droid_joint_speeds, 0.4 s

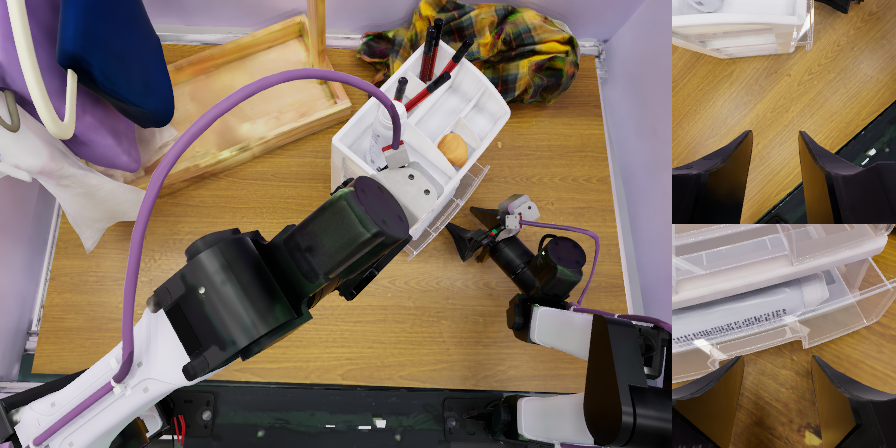R joints -9 101 20 63 -42 -10, 361 -246 39, 79 56 -24, 56 -82 -5, 54. L joints -56 106 131 -76 -7 -9, 249 -29 308, 45 -44 -78, -70 -71 -1, 38. Camera 146 -4 826, 24 0 -97, 2 -100 1

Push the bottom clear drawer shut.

[0.14, 0.07, 0.10, -0.02, 0.08, 0.01, 0.37, 0.00, 0.00, 0.00, 0.00, 0.00, 0.00, 0.56]
